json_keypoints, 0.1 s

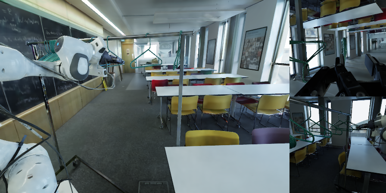R 516 151 688, 96 10 -27, -10 99 3, 42. Camera -21 -535 731, 70 65 -29, 67 -74 -3
{"arm": {"points": [401.4, 138.6, 720.8, 519.4, 120.2, 687.5, 513.3, 181.7, 689.4]}}

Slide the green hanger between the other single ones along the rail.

{"arm": {"points": [428.6, 127.6, 719.4, 545.3, 109.8, 681.3, 538.1, 171.6, 681.1]}}
